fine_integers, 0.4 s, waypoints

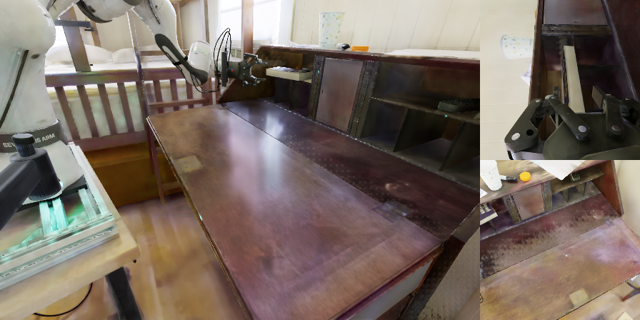R 818 75 155, 57 -82 -2, -2 1 -100, 62. Camera 35 -673 296, 57 67 -47, 76 -65 0
81820,7494,15491,-6039,18956,-18627,6153

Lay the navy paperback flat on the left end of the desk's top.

86821,6610,15255,-6058,18732,-18717,6178
